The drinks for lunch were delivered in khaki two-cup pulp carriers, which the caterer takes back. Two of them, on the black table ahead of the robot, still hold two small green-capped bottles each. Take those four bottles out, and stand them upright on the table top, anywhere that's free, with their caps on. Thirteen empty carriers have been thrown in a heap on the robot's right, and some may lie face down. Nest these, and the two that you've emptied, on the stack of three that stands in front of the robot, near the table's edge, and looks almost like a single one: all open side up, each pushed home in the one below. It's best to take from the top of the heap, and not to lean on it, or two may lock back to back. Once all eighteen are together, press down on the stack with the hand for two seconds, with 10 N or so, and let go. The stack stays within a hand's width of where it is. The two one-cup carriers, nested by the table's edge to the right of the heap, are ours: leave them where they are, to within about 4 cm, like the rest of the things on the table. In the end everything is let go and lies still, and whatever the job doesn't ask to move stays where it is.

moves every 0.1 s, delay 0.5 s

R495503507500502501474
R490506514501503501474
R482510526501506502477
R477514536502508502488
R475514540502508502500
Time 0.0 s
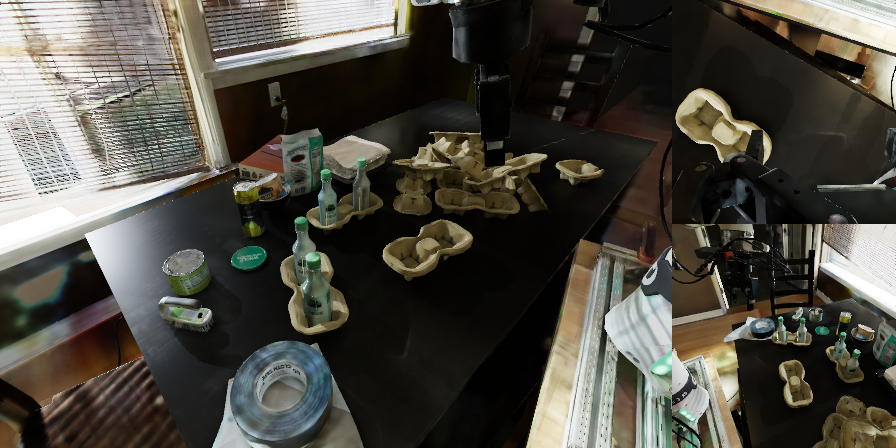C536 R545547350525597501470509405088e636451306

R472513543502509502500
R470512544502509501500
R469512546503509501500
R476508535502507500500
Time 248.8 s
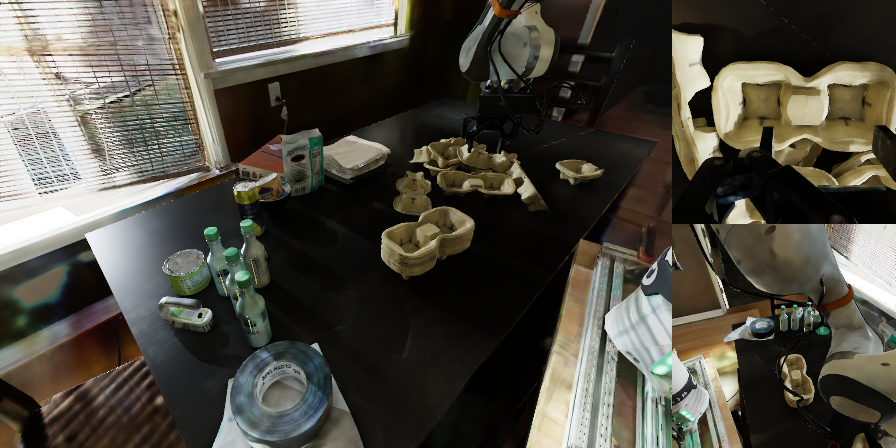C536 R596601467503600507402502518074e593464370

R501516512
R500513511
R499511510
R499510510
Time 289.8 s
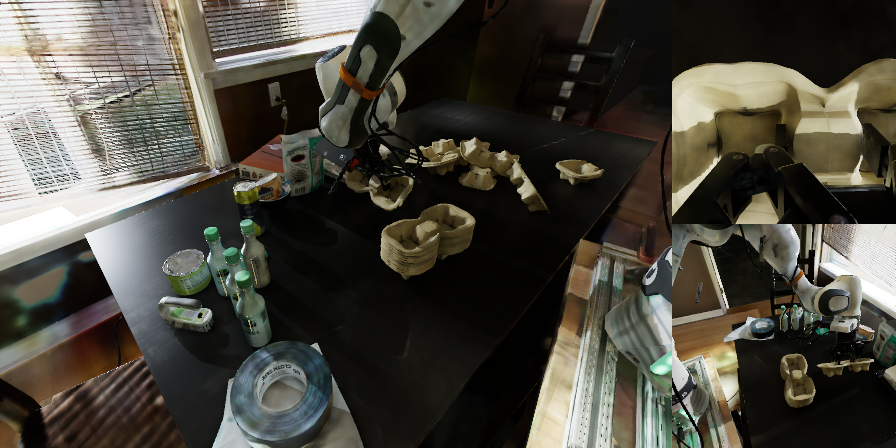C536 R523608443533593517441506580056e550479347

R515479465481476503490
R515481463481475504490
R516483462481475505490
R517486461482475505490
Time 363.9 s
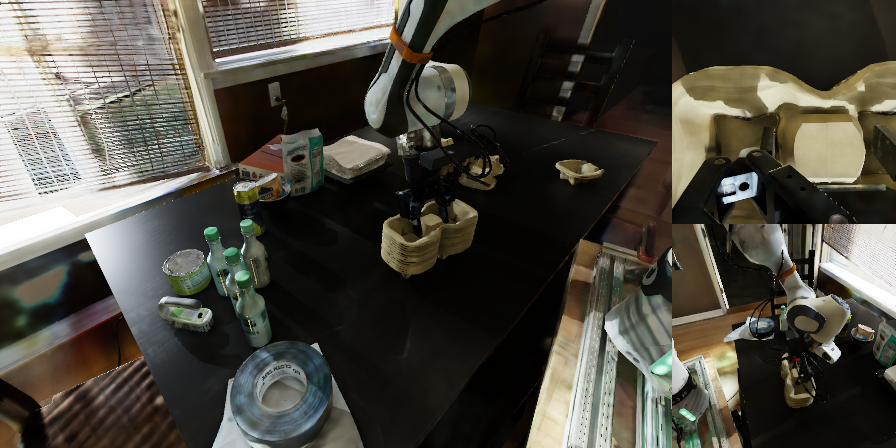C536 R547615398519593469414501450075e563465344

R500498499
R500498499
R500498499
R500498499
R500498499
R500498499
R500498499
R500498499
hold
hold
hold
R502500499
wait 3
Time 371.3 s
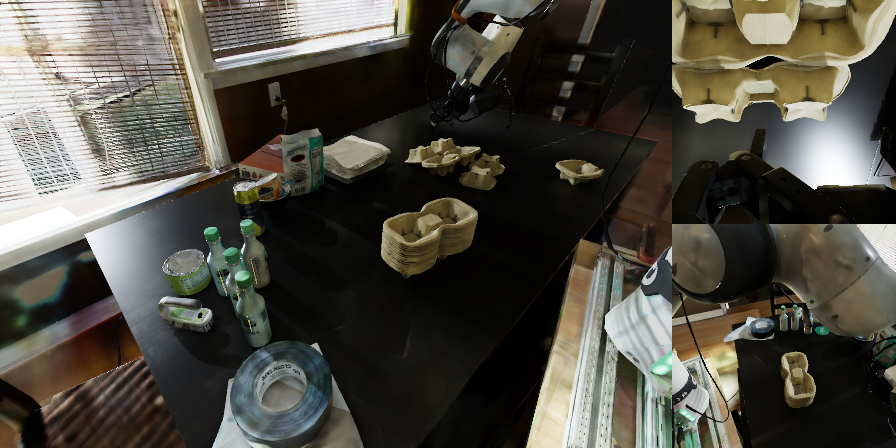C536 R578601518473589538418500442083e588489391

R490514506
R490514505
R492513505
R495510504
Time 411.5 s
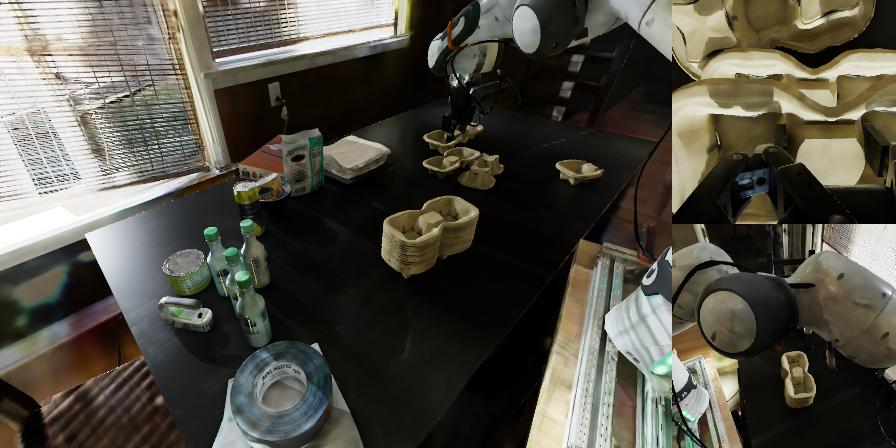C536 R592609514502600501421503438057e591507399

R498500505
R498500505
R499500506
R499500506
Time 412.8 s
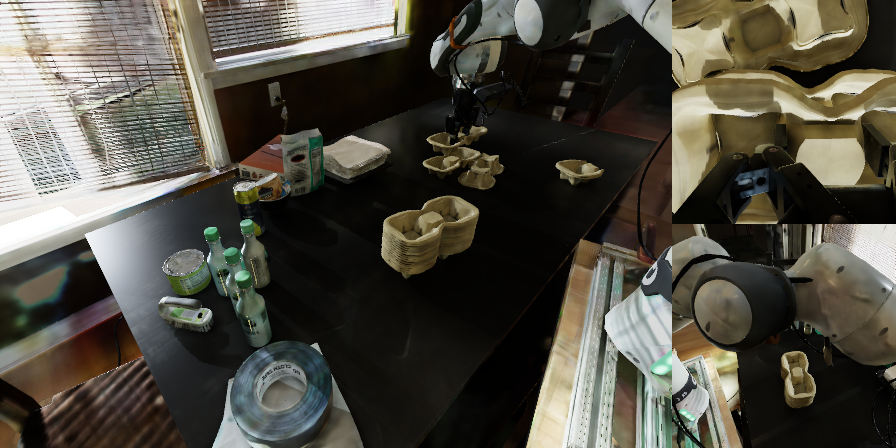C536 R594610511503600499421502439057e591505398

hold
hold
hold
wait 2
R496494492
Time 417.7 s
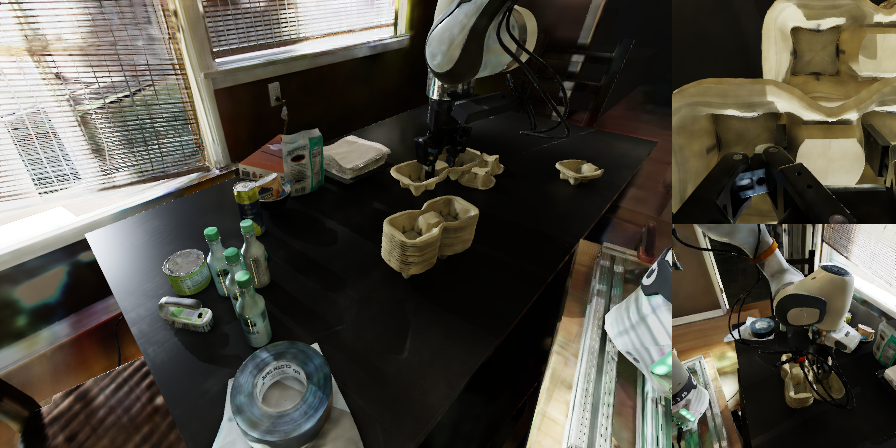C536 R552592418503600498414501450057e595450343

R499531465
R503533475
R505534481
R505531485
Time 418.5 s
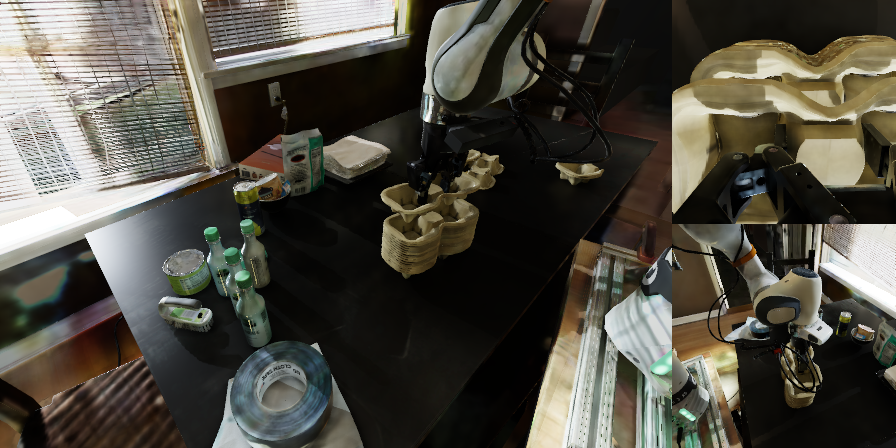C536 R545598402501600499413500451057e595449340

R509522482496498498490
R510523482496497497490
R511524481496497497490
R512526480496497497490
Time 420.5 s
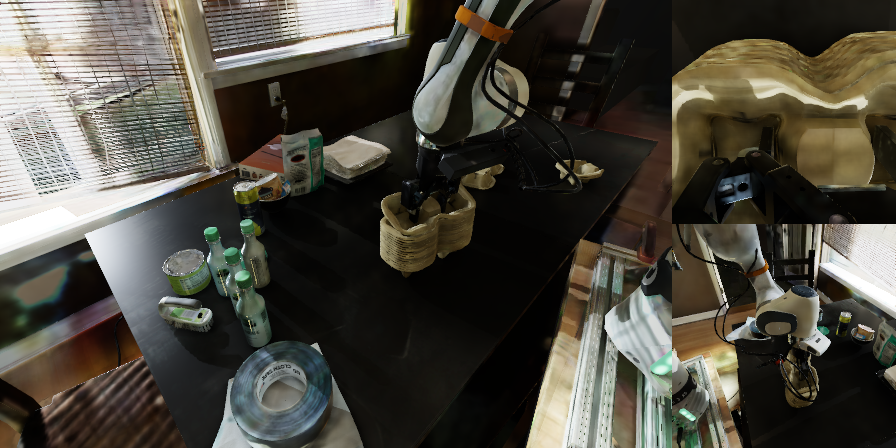C536 R544609403499600500413499451074e583454345

R503500496499500500460
R504501496499500500460
R506502495499500499460
R506503495499500499460
R506503495499500499460
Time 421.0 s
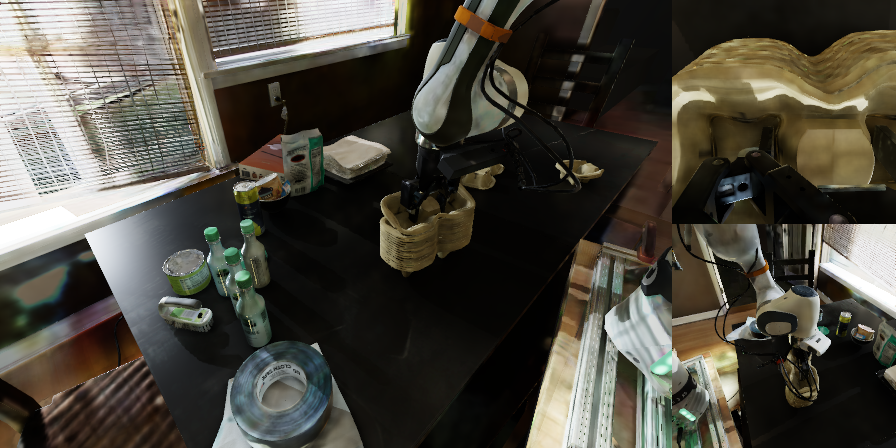C536 R543609403499600500413499451071e583454345

R506494495
R506485495
R506471495
R505458494
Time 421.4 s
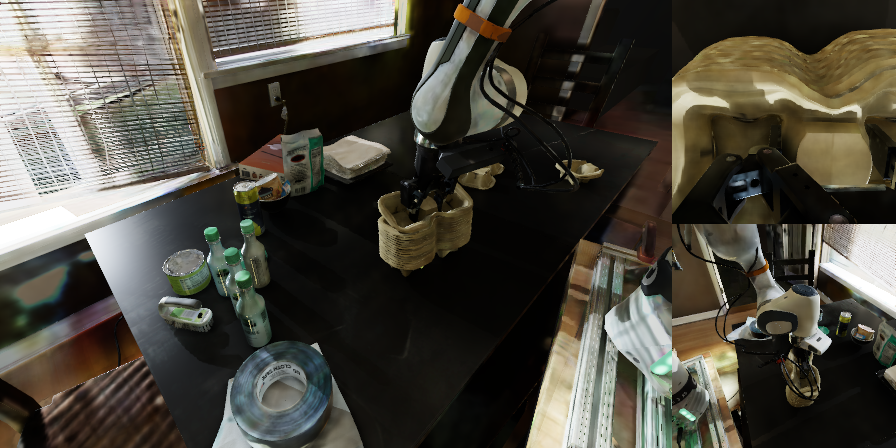C536 R543609404499600500413499451063e583454344

R503446493
R501439491
R501444490498501503490
R502451489498501503490
R504466489
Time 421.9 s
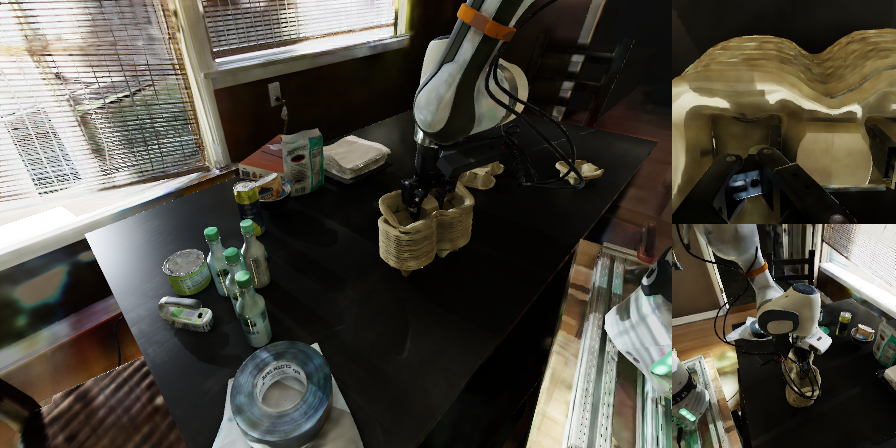C536 R544607404501600501413501451063e585453344

R505478489
R506487490
R507491490
R507492490
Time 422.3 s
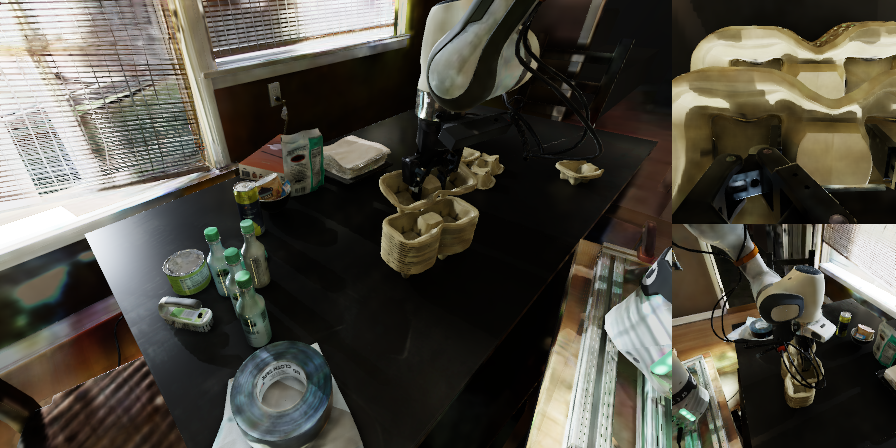C536 R543593405500600500412500452063e596449339

R507492490
R505492491
R502492493
R500494495
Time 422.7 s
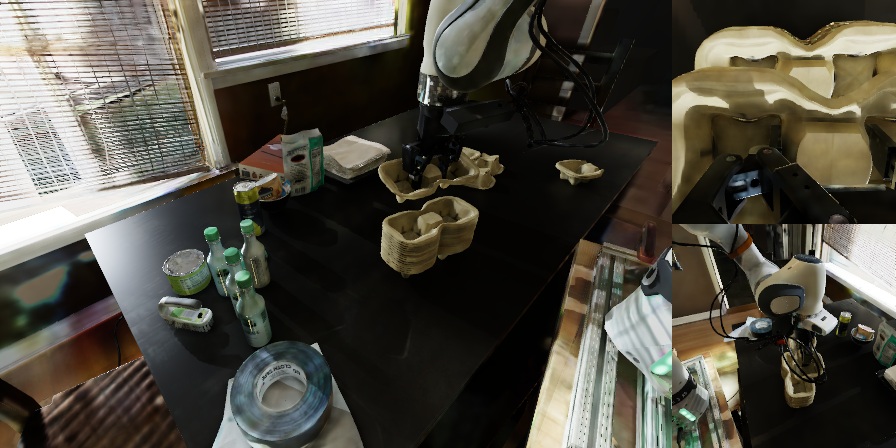C536 R543590405499600500412499452063e601447337

R499496497
hold
hold
R499502502
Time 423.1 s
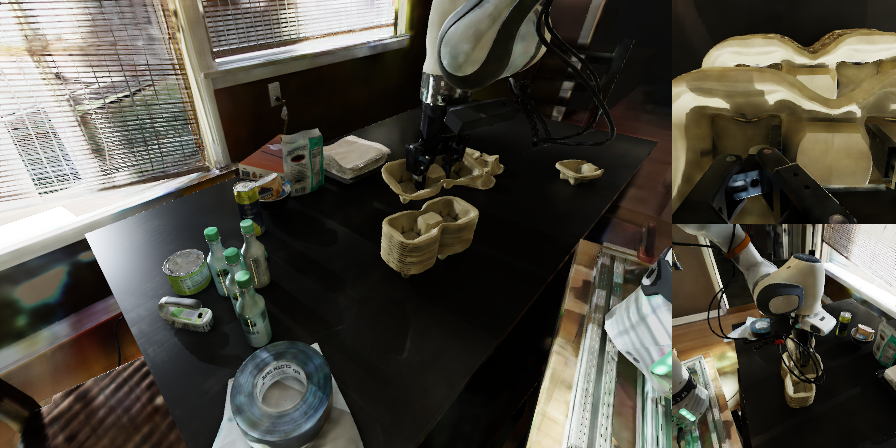C536 R544589403500600499412500452063e603447337

R500503502
R500503502
R500503502
R500503502
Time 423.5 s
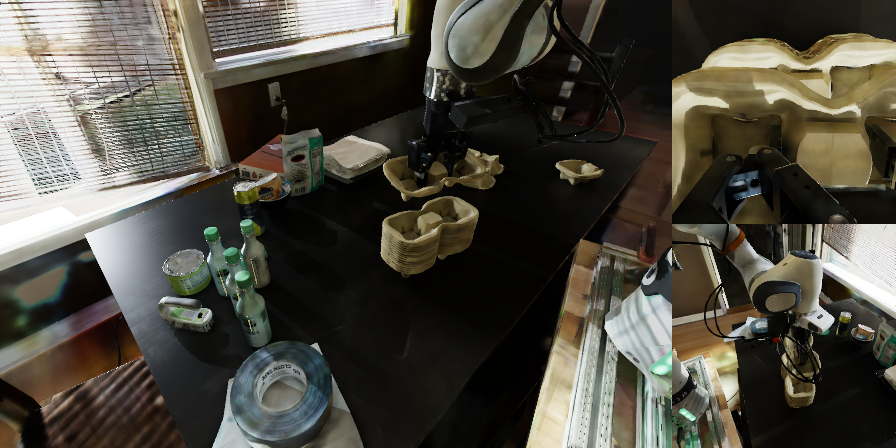C536 R544587402498600499412498452063e606447335

R500502502
R499502502
R499501502
R498500503
R498500503
R498499503
R498499503
R498500502
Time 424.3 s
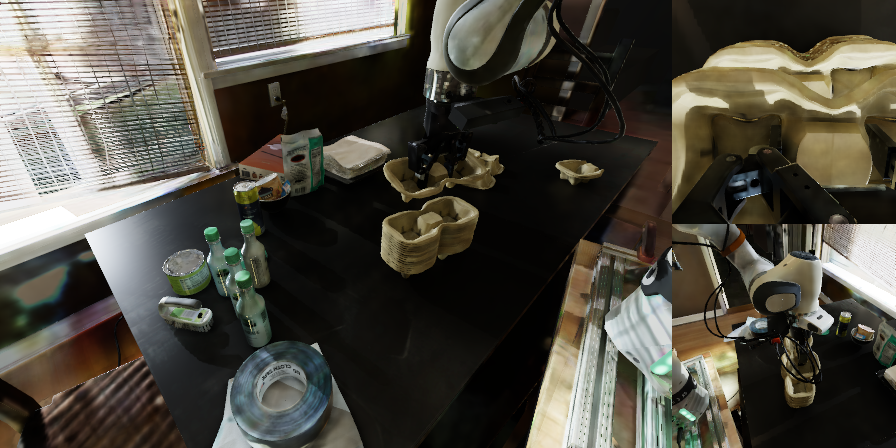C536 R545588402499600499412499452063e605447336

hold
hold
hold
hold
hold
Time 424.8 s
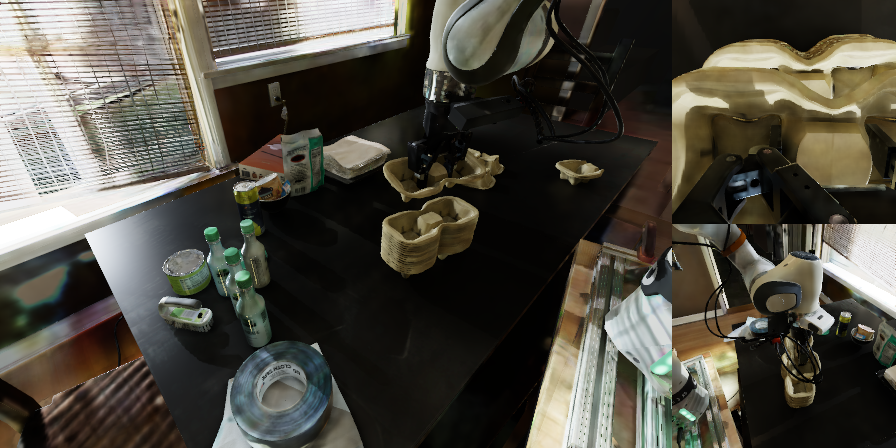C536 R544588402499600499412499452063e605447336

hold
R501504497495499497490
R503508495490498494490
R504512492484497490490
R504515491479496487490
R503521492480497488490
R502527494483497490490
R501535495488497494490
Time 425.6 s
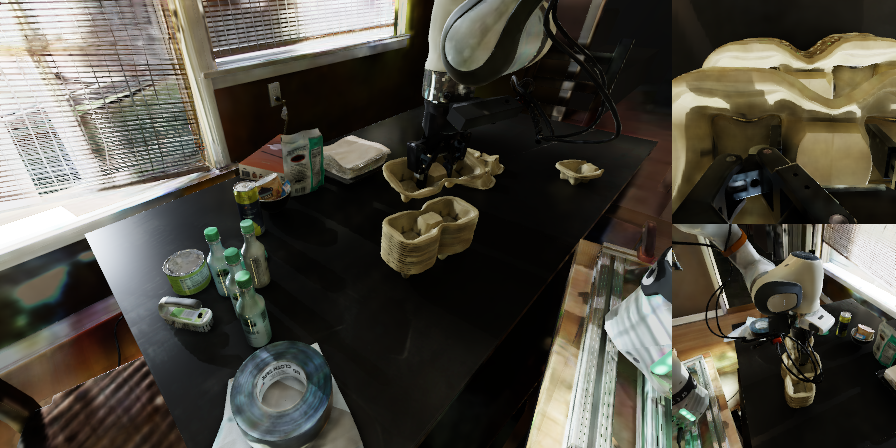C536 R545588402500600498412499452063e603447336

R501539495492498497490
R500529495494498499490
R499523498496499500490
R497519500
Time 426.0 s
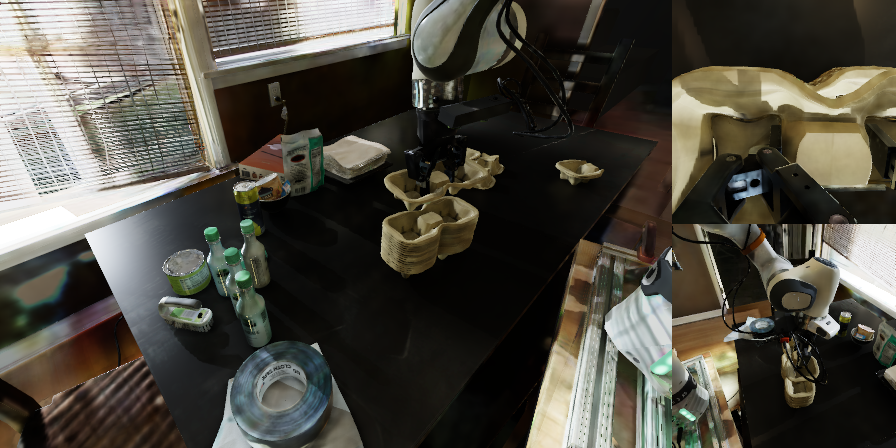C536 R547592399511598482413501450063e594449340

R497518501
R497519500498500503490
R498514500498500503490
R498513500499500503490
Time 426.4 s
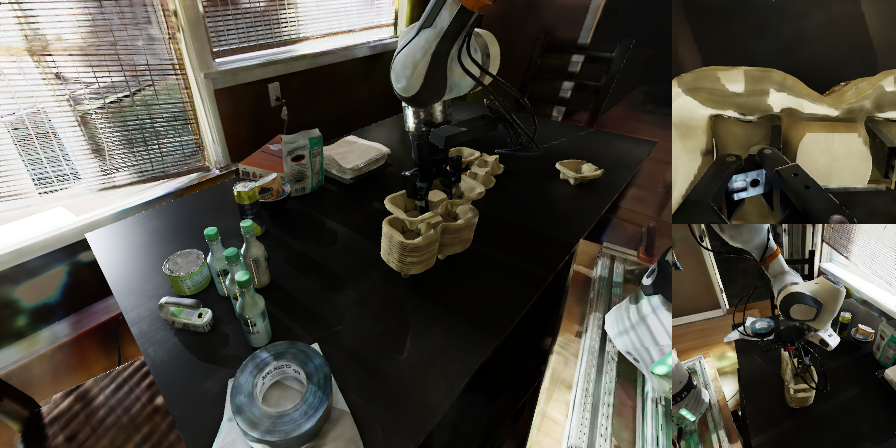C536 R548603398518595475414503449063e582454345

R498512500499500503490
R498511500498500503490
R499509500498500503490
R499508500498500503490
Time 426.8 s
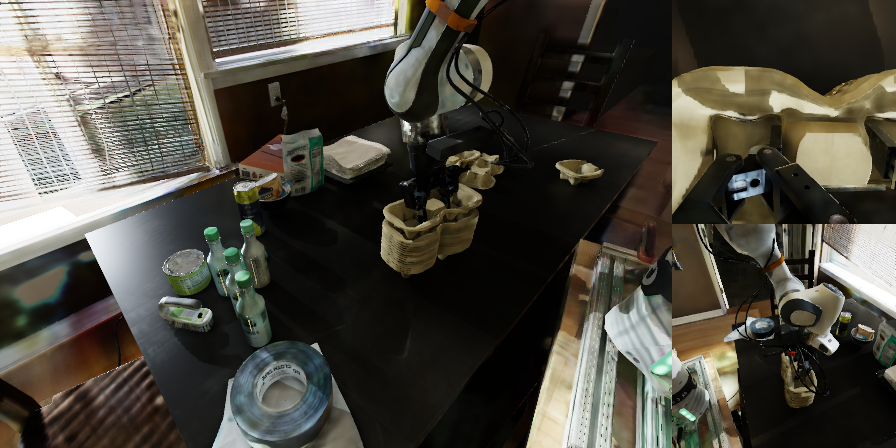C536 R547608398518595475414503449063e578457347

R498509500498500503490
R498509500498500503490
R498509500498500502490
R499507500
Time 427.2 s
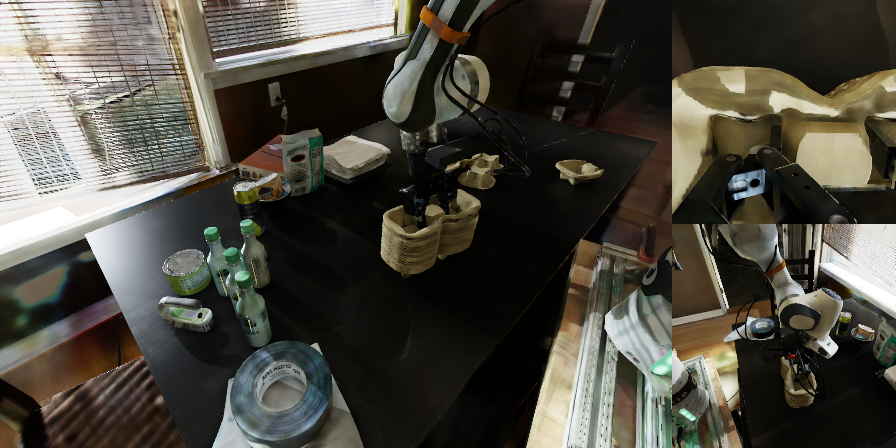C536 R547611398518595476414503449063e575458348

R499506500
R499506500499500502514
R499506500499500502512
R499506500499501502512
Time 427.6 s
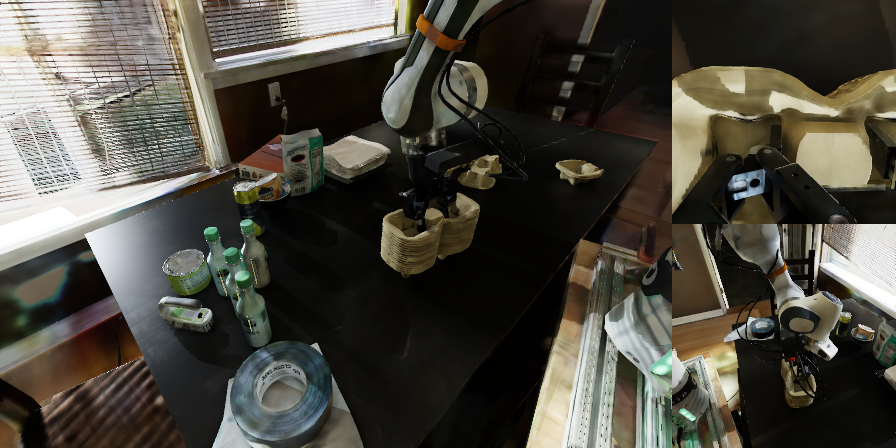C536 R547614398518595475414503448063e574459349

R500505499
R500502500
hold
hold
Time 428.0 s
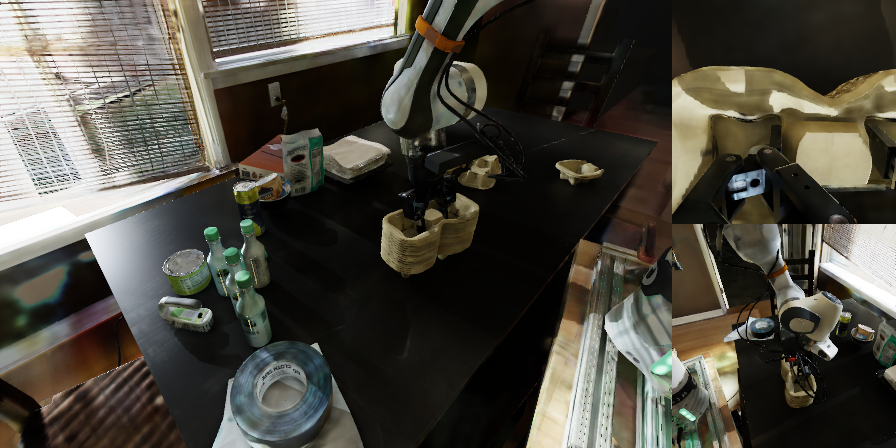C536 R547614398518595476415503448070e573460349

hold
hold
hold
hold
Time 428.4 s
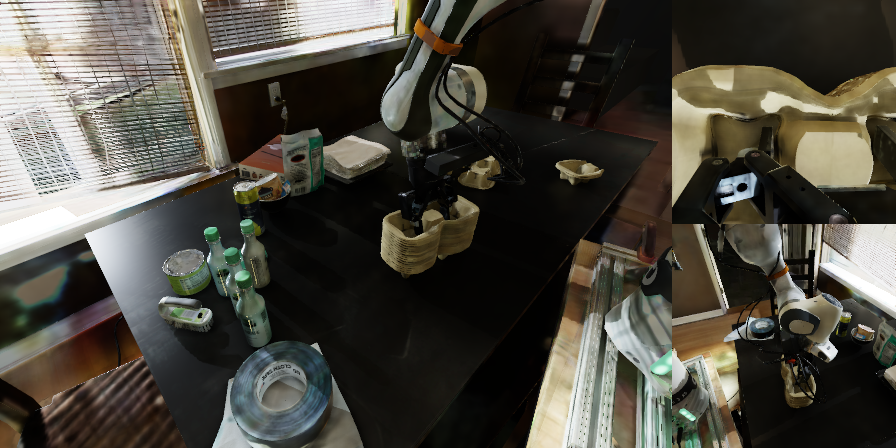C536 R547615398517595475414501449075e573460350

hold
R499490501
R498479502
R499460506
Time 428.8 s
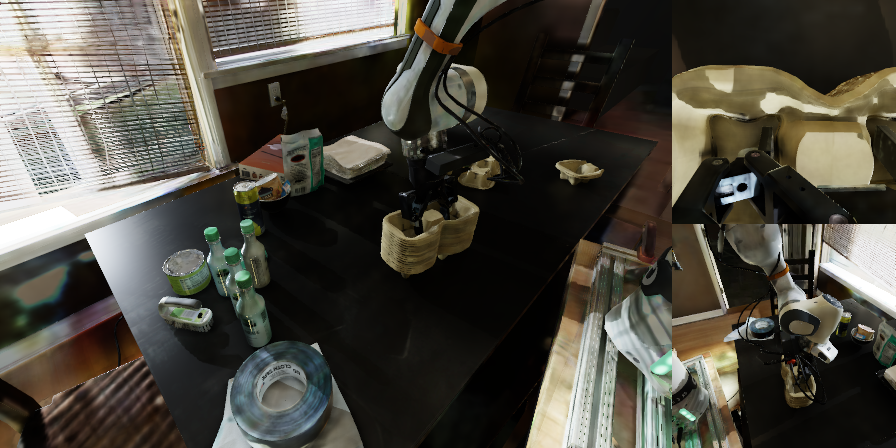C536 R547615398516595474414501449075e574460350

R500441509500499500500
R507425516500499500500
R512416521501499501500
R518414526502500501500
R522416529502500501500
R526423533502500500500
R528429538502499500500
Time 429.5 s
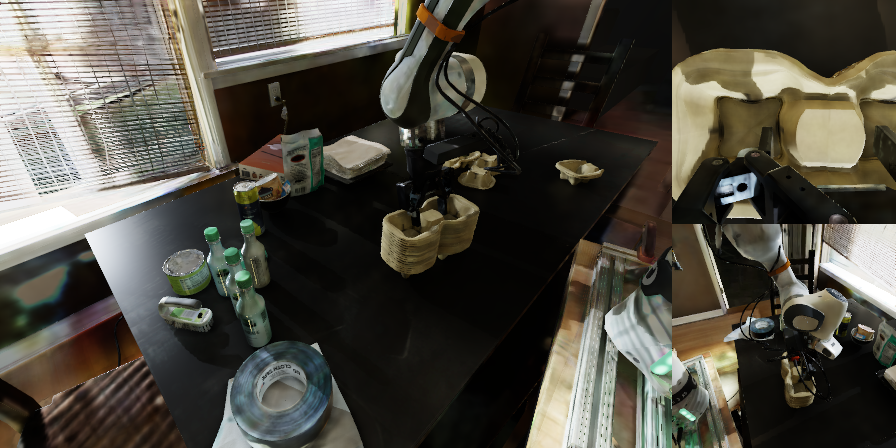C536 R545606403515596476415500448075e579457348

R528444538
R528456537
R527466536500497498500
R522476526500497497500
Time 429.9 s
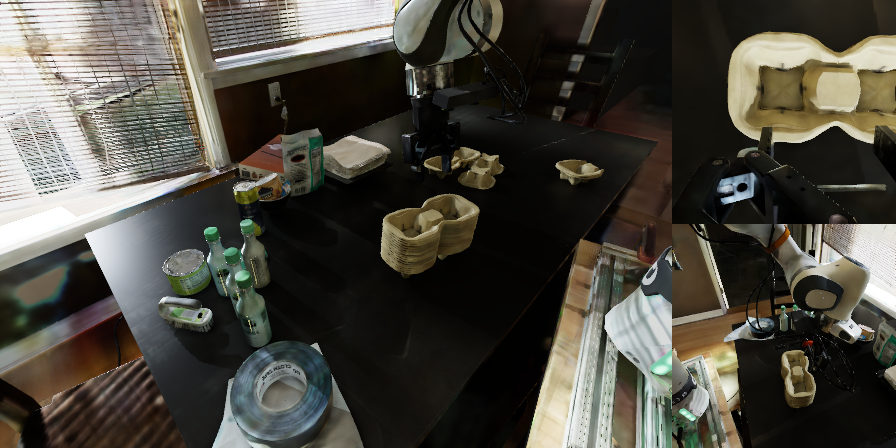C536 R548586413512597478415499447075e589452345

R522482528500497496500
R522486531500498496500
R524487538500498496500
R521489531499498496500
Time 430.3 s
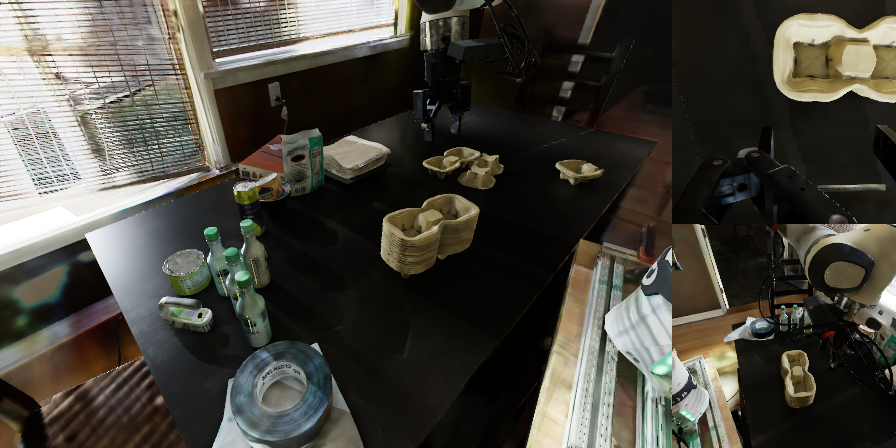C536 R553571426508598481415497448075e596450344

R521491532499498497500
R519493534
R519494538499499499500
R516494531
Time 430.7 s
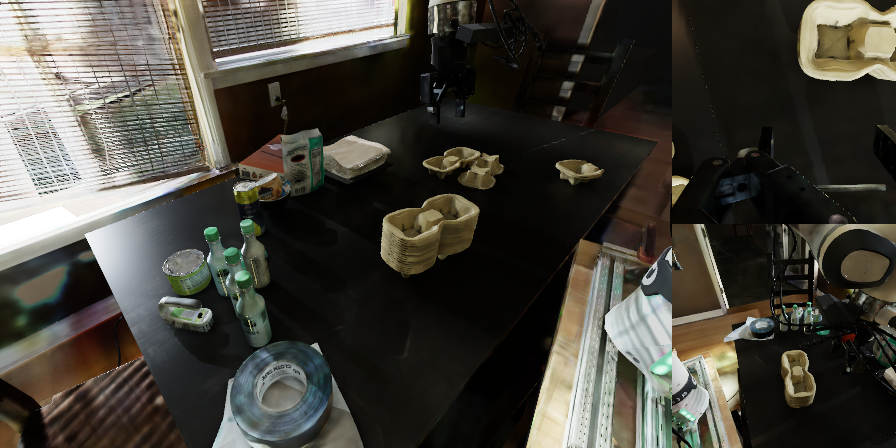C536 R559566437508598484416498446075e595451347

R517494533
R517494535498499499500
R518493540499499500500
R516493532
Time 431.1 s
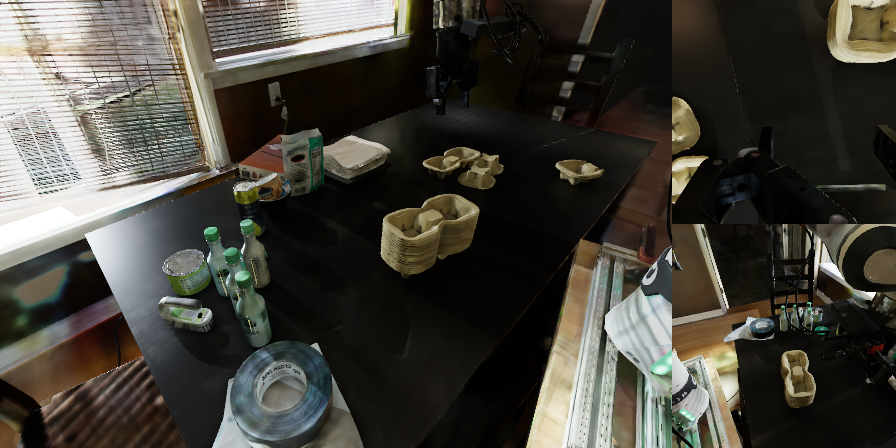C536 R563565447509599486417500445075e592453351

R516494533
R516494535498499499500
R517493540499499500500
R514493533e497518525
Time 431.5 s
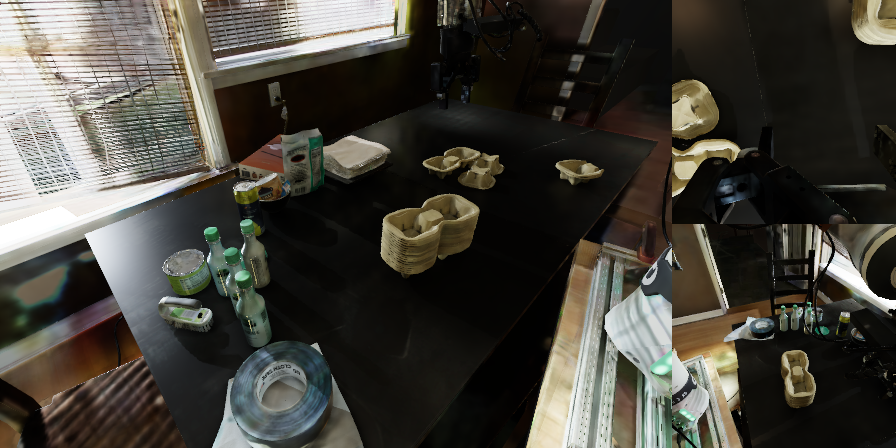C536 R568565458508599488417500444075e588457357

R514497533
R513500535499499500500
R514503539
R512501532
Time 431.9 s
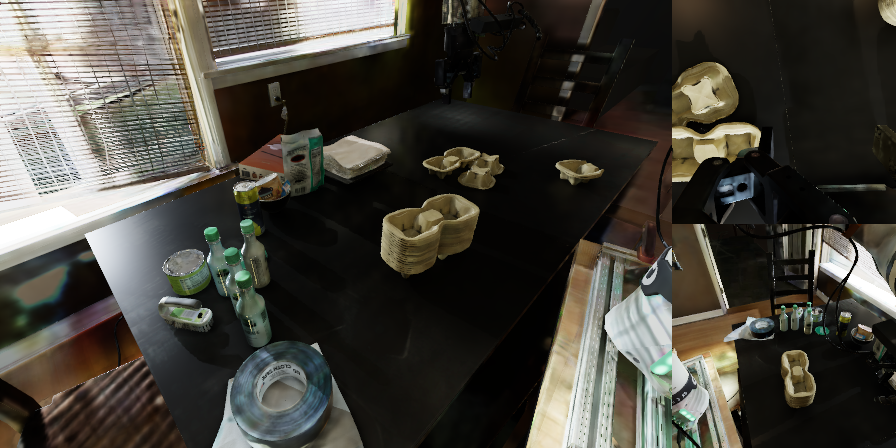C536 R573566471507599489418500443075e585462365

R512507531499499500500
R511511532500499500500
R511514535500499501500
R509510529
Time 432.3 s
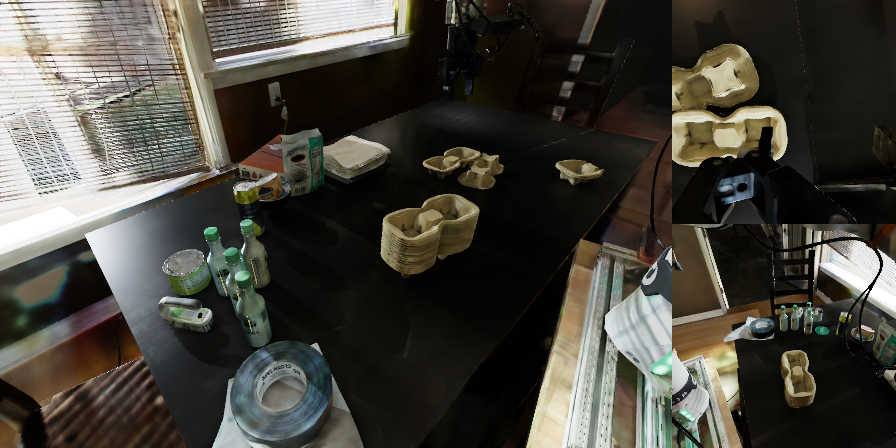C536 R578568482507599491418500443075e585469373

R509514529500499500500
R508518528501498500500
R508522530
R506517525
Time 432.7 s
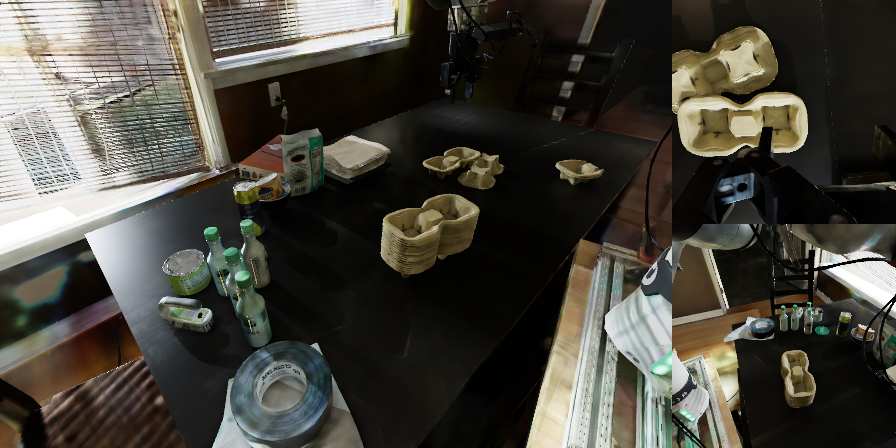C536 R582573491506599492418500442075e585476380

R506520526502499500500
R506523527
R506527528503499501500
R505520524503499501500
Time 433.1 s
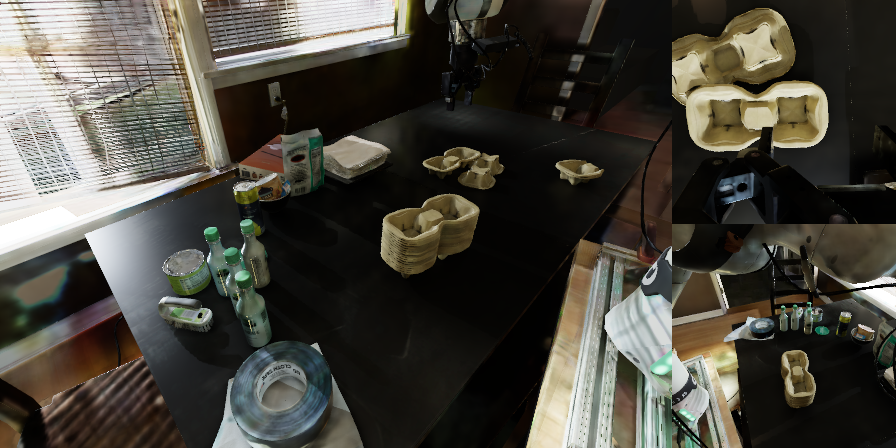C536 R585582499505600492419499442075e586485387

R505521525503499500500
R504518524503499500500
R502516524503498500500
R502514522503498500500
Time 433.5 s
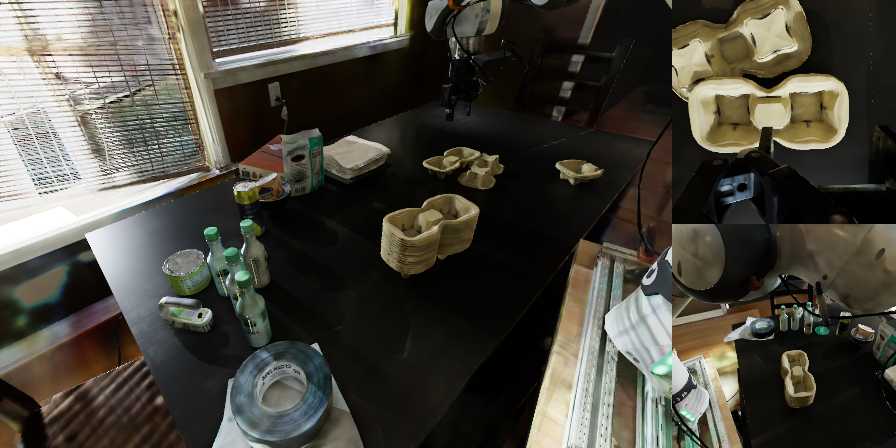C536 R587590504504600492419499441075e587493392

R501510520503499500500
R501505518
R500501516
R499498515
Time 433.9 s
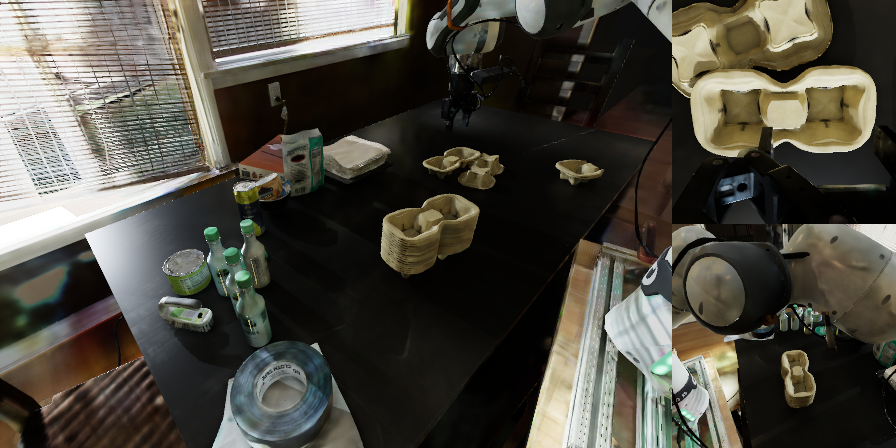C536 R590602509503600494419499441075e590502397

R498497513
R498497512
R499496510501499500500
R499496509
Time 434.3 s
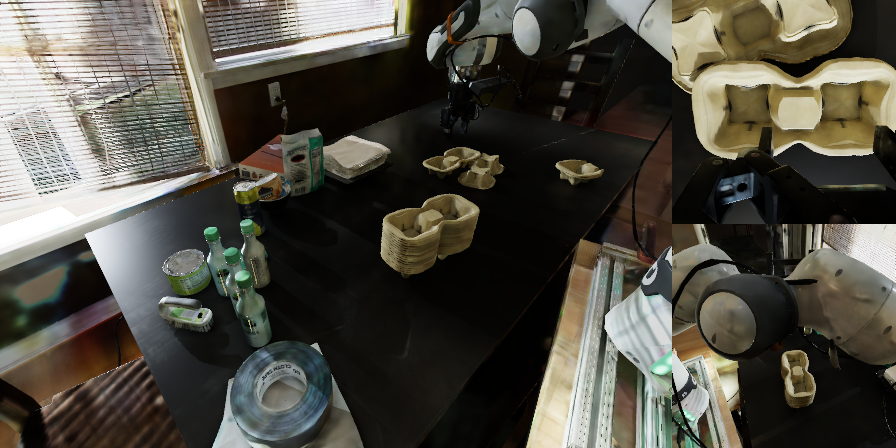C536 R591608512502600495420499441075e592509400

R498493507
R498490505
R497488504
R497487503
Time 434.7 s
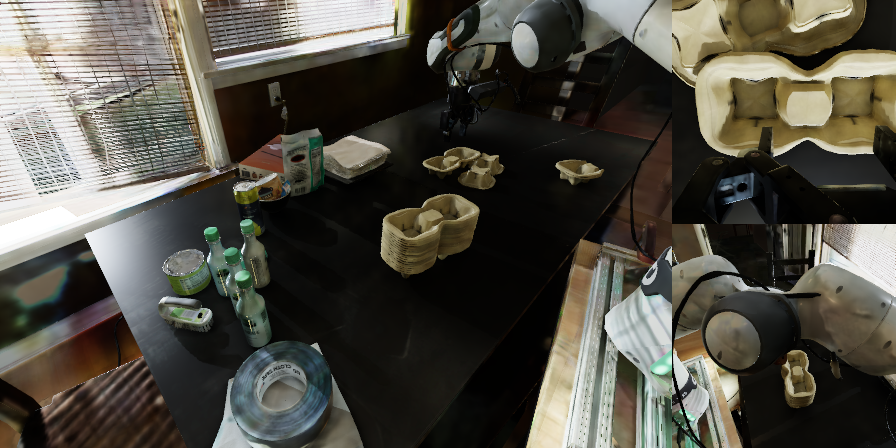C536 R591611515502600497420500440075e593514401

R497486502
R497487501
R498488500
R499492500
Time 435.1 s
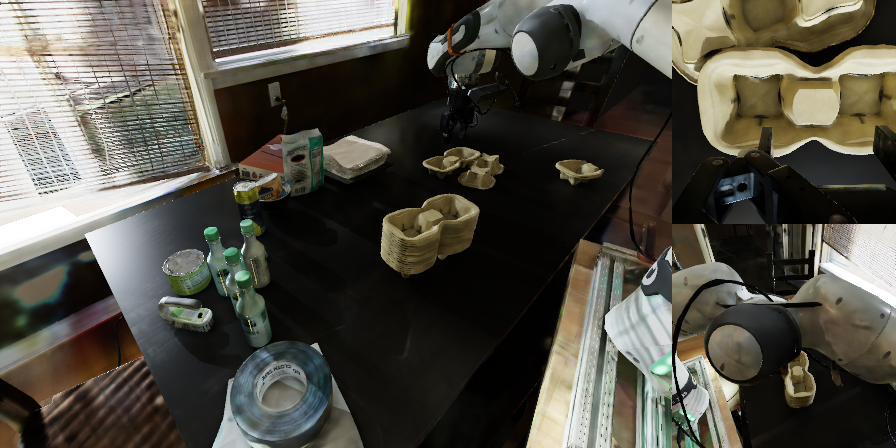C536 R592612516502600497420500440075e594516401

R501495499
R502498499
R503499499
R502500499
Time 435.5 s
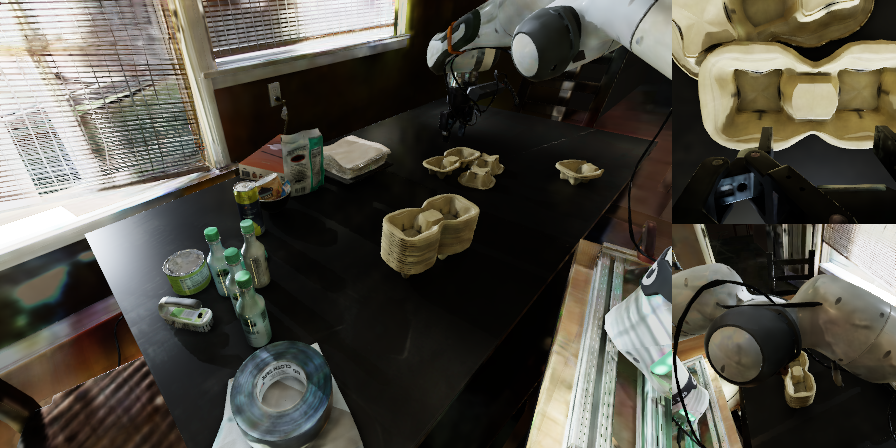C536 R591610517501600497421500439075e595516402

hold
hold
hold
R501513498
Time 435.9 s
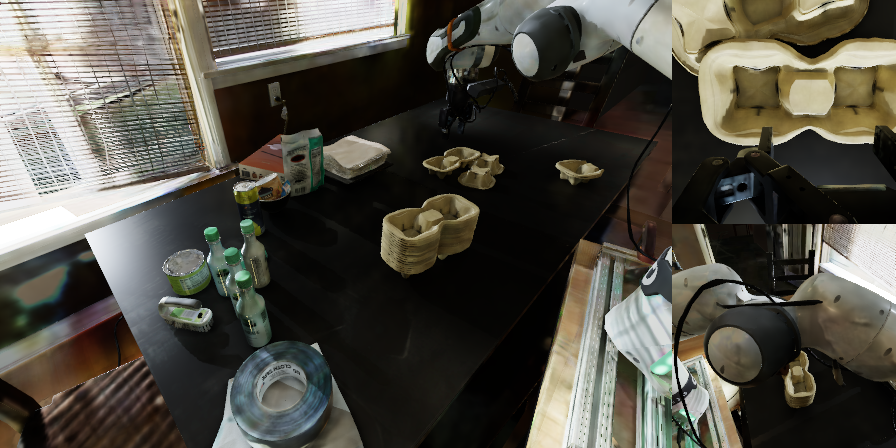C536 R591609517501600497421499439075e595516402

R502525497
R502539496501500498500
R502549498
R501544500
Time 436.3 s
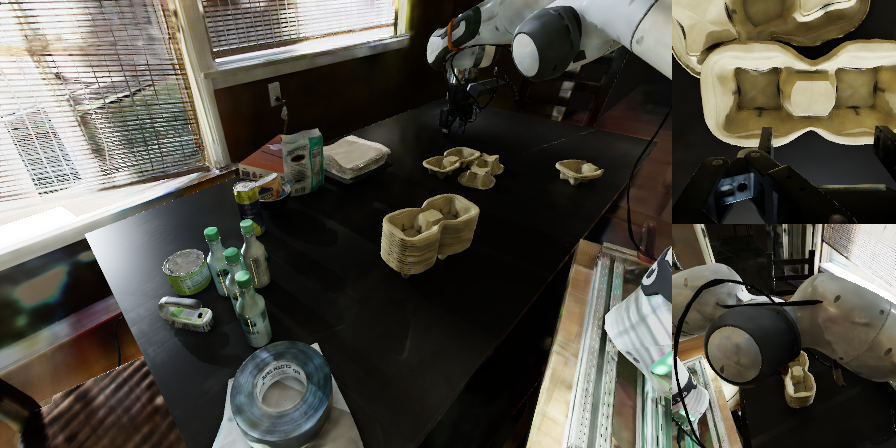C536 R591609517502600497420499440075e595517402

R500541502
R499536504
R498531506
R496529508503500502500
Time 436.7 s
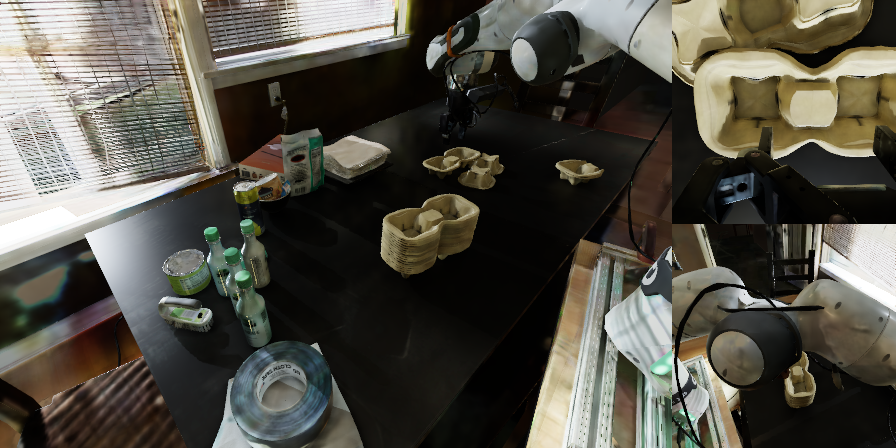C536 R592616515503600495420500440075e595520402

R496520509503500502500
R497513510503500502500
R497507510503501502500
R497503509503501503500
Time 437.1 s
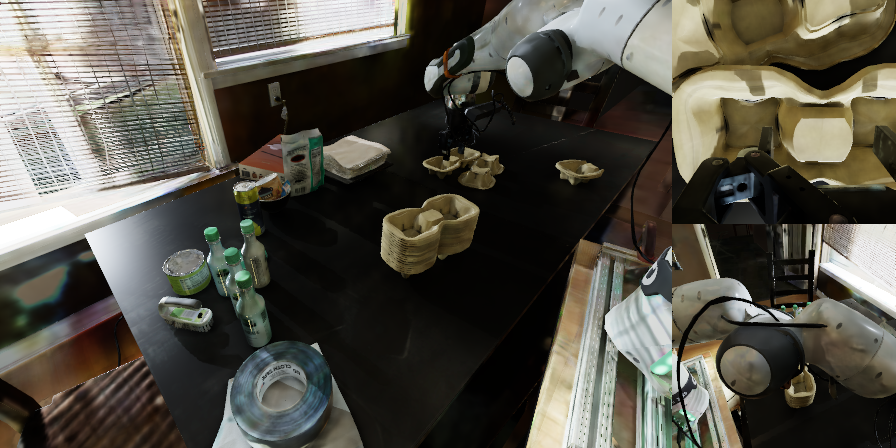C536 R593628513505600494420501440075e594526402

R497502508503500503460
R497502507503500503460
R498503506502500502460
R498503504502500501460
